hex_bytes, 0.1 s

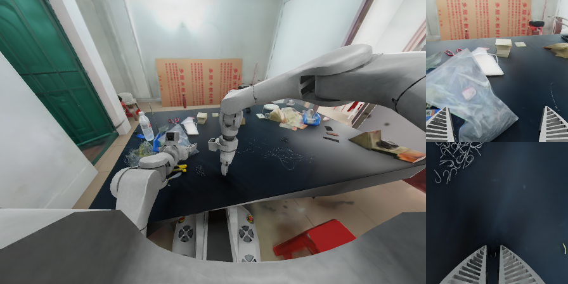R 71 545 460, 0 100 1, 39 -1 92, 14. L -155 409 533, 2 42 91, 100 0 -2, 119. Base. Camera 559, 0 59 81, 100 -1 0

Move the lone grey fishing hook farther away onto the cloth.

7F77FD7E47FA7F97FEE2580080080080080080001E800800800
